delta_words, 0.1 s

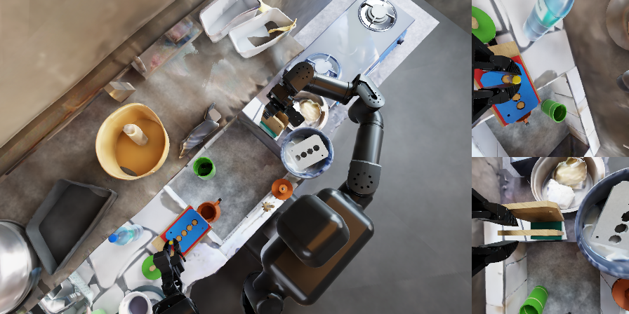R 154 1168 426, -8 99 9, -72 0 -70, 28. L -266 1168 -146, -20 77 61, 95 0 31, 16. Camera 1472, 0 98 19, 100 0 0

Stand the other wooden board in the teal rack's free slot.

R left 1 up 20 near 1 tipaway 0 open 1 L left 12 near 13 close 16
